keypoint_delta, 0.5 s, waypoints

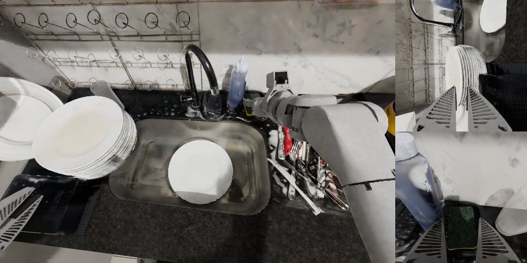R 199 499 420, -1 70 72, 100 0 2, 75. L -423 388 56, 12 39 91, -5 92 -39, 24. Camera 717, -5 87 50, 100 6 0

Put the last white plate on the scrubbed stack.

R499454444494502499503503499 L500500500500496502500504498
